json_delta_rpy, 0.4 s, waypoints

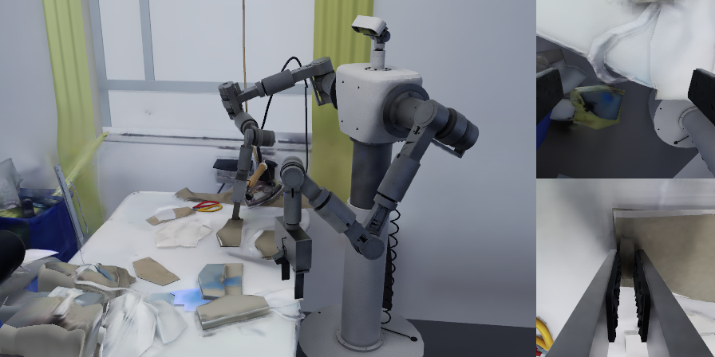R 462 -188 37, 16 -6 -98, 37 93 0, 8. L 479 422 87, -1 1 -100, -3 -100 -1, 94. Camera 978 1620 872, -32 -88 -34, -94 34 0

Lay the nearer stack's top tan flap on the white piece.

{"right": {"position": {"x": -2.3, "y": -4.5, "z": -5.1}, "rotation": {"roll": 0.0, "pitch": 0.1, "yaw": 0.0}, "grip": 0.34}, "left": {"position": {"x": -1.6, "y": 0.0, "z": -1.5}, "rotation": {"roll": 0.0, "pitch": 0.1, "yaw": 0.0}}}
